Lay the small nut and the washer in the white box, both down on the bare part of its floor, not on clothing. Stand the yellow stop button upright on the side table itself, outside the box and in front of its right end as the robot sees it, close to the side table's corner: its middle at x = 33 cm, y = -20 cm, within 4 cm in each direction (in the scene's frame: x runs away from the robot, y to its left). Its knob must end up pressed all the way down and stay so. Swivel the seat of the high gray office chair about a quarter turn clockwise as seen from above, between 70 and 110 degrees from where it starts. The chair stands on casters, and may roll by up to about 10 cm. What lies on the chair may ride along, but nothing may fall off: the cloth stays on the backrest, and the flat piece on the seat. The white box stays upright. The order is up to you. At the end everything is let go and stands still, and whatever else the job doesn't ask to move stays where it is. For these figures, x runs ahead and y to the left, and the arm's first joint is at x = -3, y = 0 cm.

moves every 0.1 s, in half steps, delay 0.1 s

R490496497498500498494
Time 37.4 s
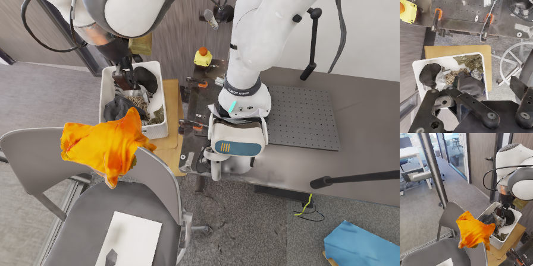C567 R454611341512598514502514401087e558510360

R479490492498500496494
R454478485493498493500
R429466477491498487500
R431468479491498487500
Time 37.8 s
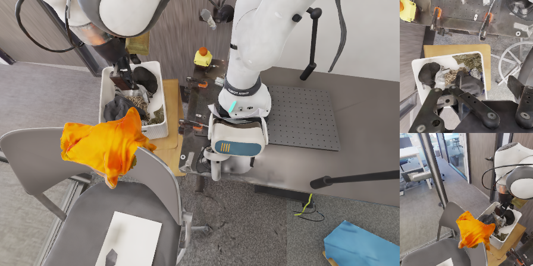C567 R451609340512598512503512401081e554509360

R424464480488498483495
R417464478488498479495
R411458475486498477500
R429466479488498481500
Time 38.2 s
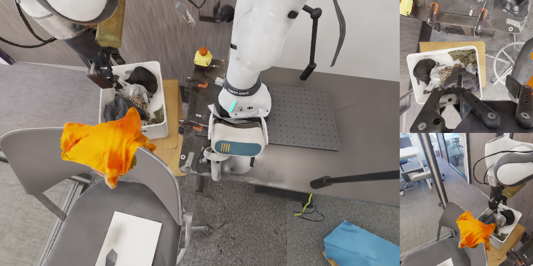C567 R440605337518598508504508400076e542508360

R427468475488498481491
R424466470488498481491
R418460462486498481494
R412462451486498481500
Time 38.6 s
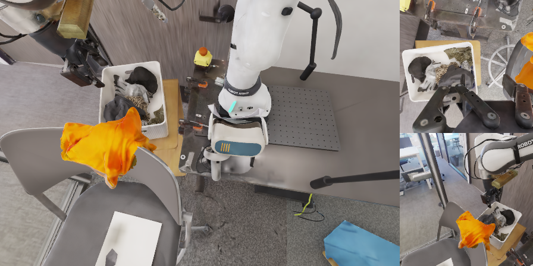C567 R431601333524597505505503400067e528508360

R412468443486498481500
R415476438486498481500
R420482426488498483492
R423488417490498485492
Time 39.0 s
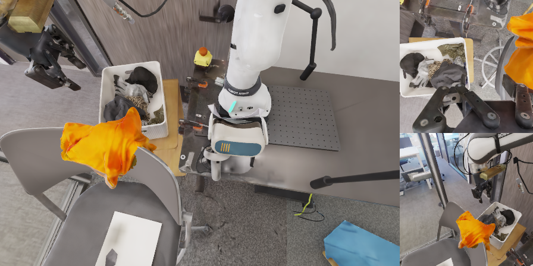C567 R419597326530595500507497400065e513511360

R426490409492500485495
R447490431497502488500
R447490433497502488500
R443490434497502488500
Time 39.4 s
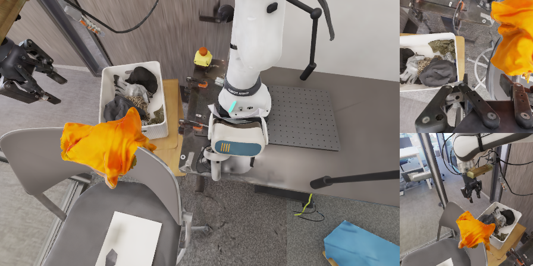C567 R411598316534594497508494401059e499516359

R438488430497502490500
R448490443499502492500
R450494449501502492500
R455494458501502492500
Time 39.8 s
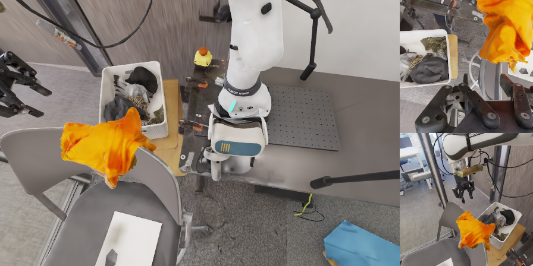C567 R405597306537593495509491401059e489522356

R458494464501502494500
R462494468501502494500
R467494475
R472494479
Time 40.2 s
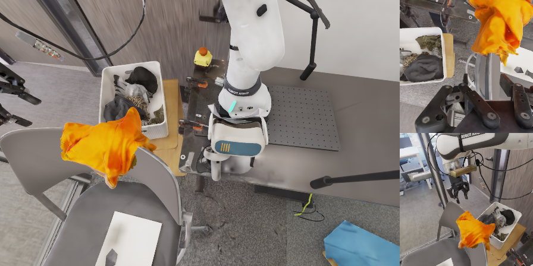C567 R401597301540592494509489401059e483528354

R476494482
R478492484
R480492486504502498500
R480492486
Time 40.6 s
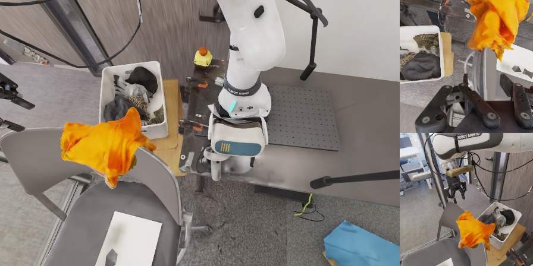C567 R398597299540591493509489401059e479532352

R485494489
R487496495
R492496499
R494496503
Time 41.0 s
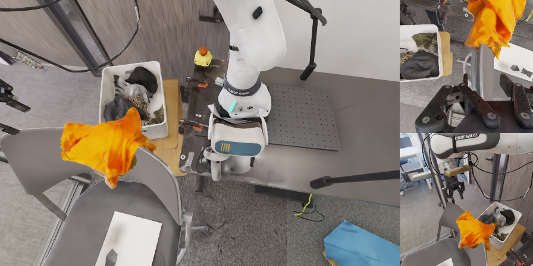C567 R397597297541591493509489401059e477534351

R496494502
R496496500
hold
hold
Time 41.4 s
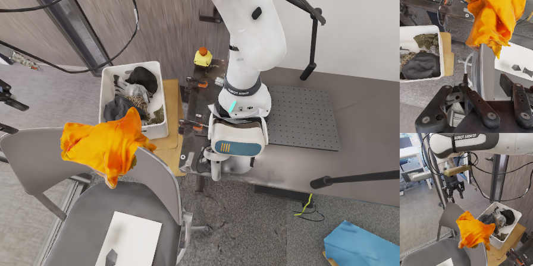C567 R396596297541591494508490401059e476535350

hold
hold
hold
hold
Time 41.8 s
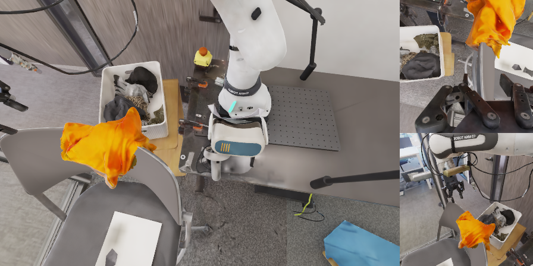C567 R396597297541591495507491401059e475536350

hold
R502508500
R502520496
R501544492
R501566488500502500500
R501578486
R501580488
R503562492
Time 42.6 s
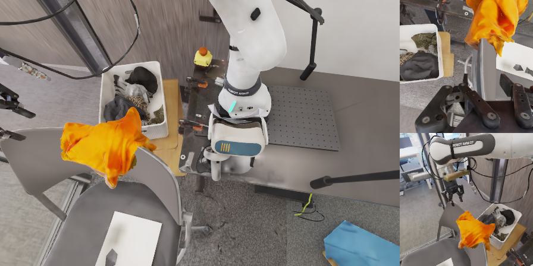C567 R396605295542590494507491401059e474537350

R502546496
R502526500500502504460
R500514502500502504460
R500508502500502504460
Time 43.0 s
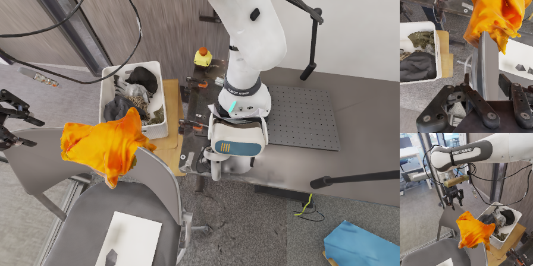C567 R396610294543590494507491401045e474538350

R500506502500502504460
R500506502500502504465
R501508508500502504475
R501508508500502502475
